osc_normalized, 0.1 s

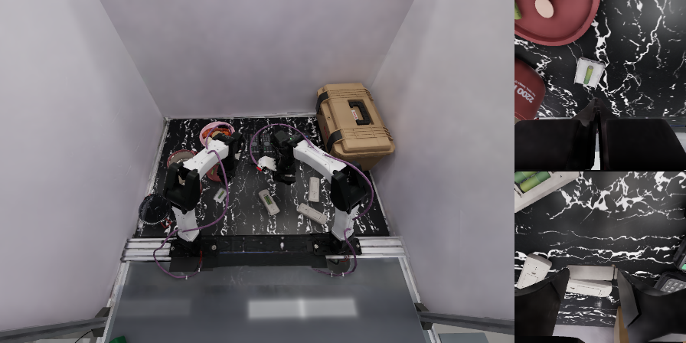R 291 -104 97, -3 17 -98, 100 5 -3, 61. L 274 173 89, 1 10 -100, -24 -97 -10, 0. Camera -179 32 952, 50 0 -86, -1 -100 0

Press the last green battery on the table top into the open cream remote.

[-0.051, 0.068, -0.002, 0.008, 0.002, 0.062, -0.20, 0.020, 0.061, -0.011, -0.005, 0.019, -0.052, 1.00]
